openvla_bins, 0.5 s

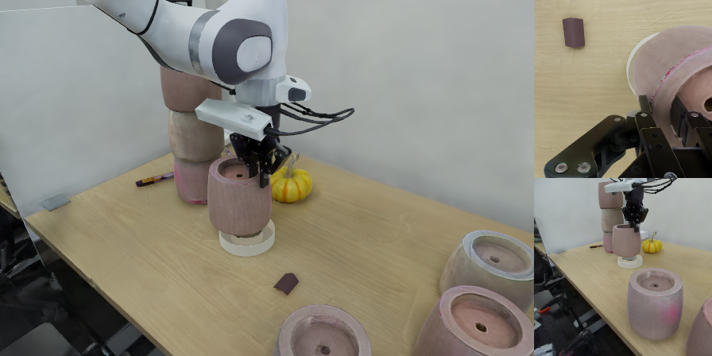R -16 1 703, -3 84 54, -80 -34 49, 23. Camera 556, 0 -85 -52

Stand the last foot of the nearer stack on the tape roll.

128 136 133 127 128 128 0
